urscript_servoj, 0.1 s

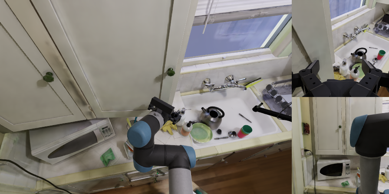R joints -234 -110 115 -148 -116 18, 308 -376 505, 7 -84 -53, -100 -9 1, 85. Camera 146 -5 1152, 36 -44 -82, -77 -64 0
servoj([-4.0794, -1.9156, 1.9991, -2.5884, -2.0267, 0.3127])
rq_move(0)

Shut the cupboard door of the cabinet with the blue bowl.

servoj([-4.0841, -1.8769, 1.9714, -2.6080, -2.0104, 0.3018])
